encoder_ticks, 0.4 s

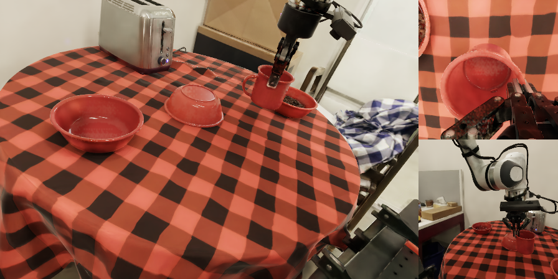R joints -26 11 16 -133 -12 148 -33, 530 -93 147, 5 -7 -100, -54 84 -8, 5. Camera 186 419 349, 57 -60 -55, -59 -77 24
1757,2173,2229,534,1908,3730,1676,5

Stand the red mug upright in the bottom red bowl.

1735,2153,2250,523,1934,3713,1642,0
